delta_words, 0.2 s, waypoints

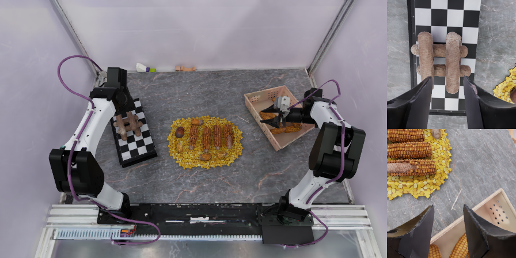R 250 810 513, -91 30 29, 20 -30 93, 37. L -305 771 533, -24 80 54, 92 1 39, 36. Camera 959, -3 87 49, 100 4 0

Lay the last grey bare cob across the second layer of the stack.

R right 0 tipaway 0 open 1 L up 1 away 2 tipaway 0 close 1
